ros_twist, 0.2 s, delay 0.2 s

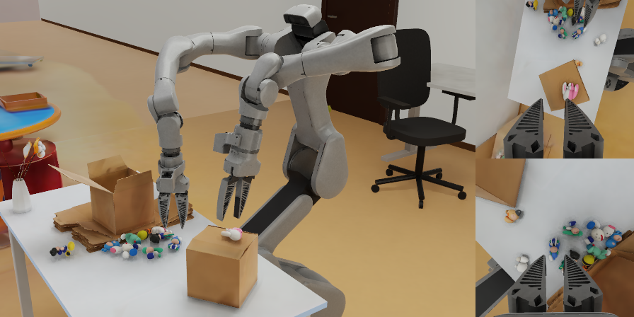R 329 -25 79, 0 0 -100, 80 -60 0, 47. L 328 312 251, 25 -1 -97, -94 -25 -24, 56. Base. Camera 1039 1452 897, -51 -79 -34, -84 54 0

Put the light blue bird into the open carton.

right_twist: {linear: {x: 0.000, y: -0.001, z: -0.083}, angular: {x: 0.00, y: 0.00, z: 0.00}}
right_gripper: {position: 0.047}
left_twist: {linear: {x: 0.000, y: 0.000, z: 0.000}, angular: {x: 0.00, y: 0.00, z: 0.00}}
left_gripper: {position: 0.058}
cmd_vel: {linear: {x: 0.000, y: 0.000}, angular: {z: 0.00}}
